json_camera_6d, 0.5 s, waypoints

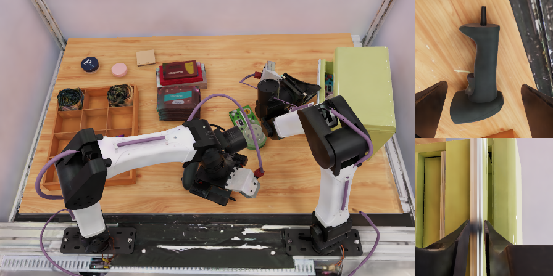R 319 -147 985, 74 -55 39, 14 -45 -88, 17. L 16 121 903, 26 56 79, -44 79 -42, 88. Camera 936, -3 -48 -88
{"right": {"position": [0.319, -0.147, 0.985], "rotation": [-0.662, -0.705, 0.254, 0.138, -0.448, -0.883], "gripper": 0.017}, "left": {"position": [0.016, 0.121, 0.903], "rotation": [0.861, 0.238, -0.449, -0.439, 0.795, -0.419], "gripper": 0.088}}

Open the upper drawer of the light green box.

{"right": {"position": [0.311, -0.149, 0.988], "rotation": [-0.675, -0.702, 0.229, 0.158, -0.440, -0.884], "gripper": 0.004}, "left": {"position": [0.016, 0.121, 0.903], "rotation": [0.861, 0.238, -0.449, -0.439, 0.795, -0.420], "gripper": 0.088}}
